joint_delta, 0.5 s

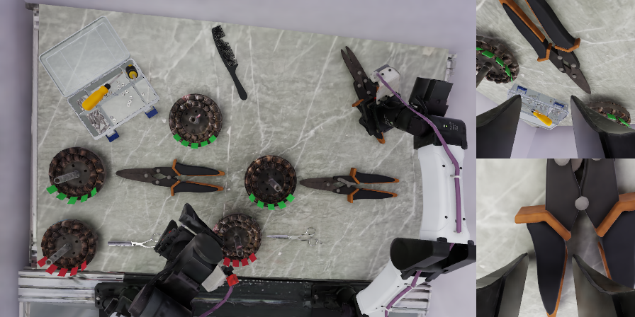R joints -5 147 129 -57 -12 -36, 530 -335 16, 28 19 -94, 54 -84 -1, 46. L joints -36 84 73 -65 -3 92, 273 160 170, 22 -11 -97, -77 59 -24, 52. Camera 477 96 804, -10 -8 -99, 5 -100 8

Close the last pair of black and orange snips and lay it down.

R500500500501499500499 L500497498506498497499
